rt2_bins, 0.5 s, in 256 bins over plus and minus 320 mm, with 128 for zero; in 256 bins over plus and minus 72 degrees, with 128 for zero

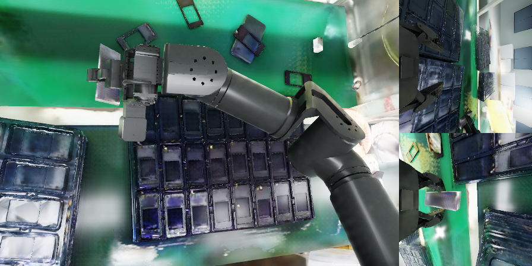R 566 -50 88, 31 10 -94, 32 92 21, 56. L 482 448 219, 76 -30 -58, -37 -93 -1, 92. Camera 341 80 845, 3 -37 -93, -37 -87 33

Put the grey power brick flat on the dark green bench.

0 125 120 133 128 128 128 173 128 128 128 128 128 128 0
